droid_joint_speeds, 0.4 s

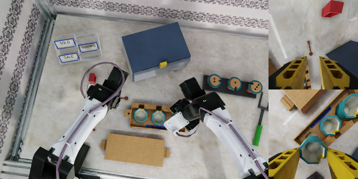R joints 30 114 91 -68 -13 -106, 308 -86 87, -10 18 -98, 69 72 6, 58. L joints -20 103 78 -52 -6 -107, 366 193 95, 25 4 -97, 97 -3 25, 26. Camera 188 83 946, 24 3 -97, 13 -99 0

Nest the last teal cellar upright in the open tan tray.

[0.00, 0.00, 0.00, 0.01, 0.01, 0.00, 0.82, 0.15, 0.16, 0.10, -0.03, 0.17, -0.07, 0.73]
